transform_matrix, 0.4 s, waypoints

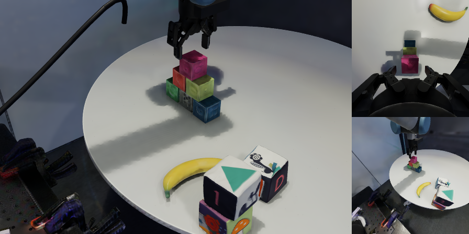R 680 90 177, -1 0 -100, -100 0 1, 85. Camera 40 -646 719, 49 62 -62, 78 -62 0
matrix: 0.003 -1.000 -0.008 0.680 -1.000 -0.003 0.003 0.090 -0.003 0.008 -1.000 0.177; gripper: 0.085

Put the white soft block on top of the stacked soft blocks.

matrix: 0.001 -1.000 0.002 0.682 -1.000 -0.001 0.005 0.089 -0.005 -0.002 -1.000 0.187
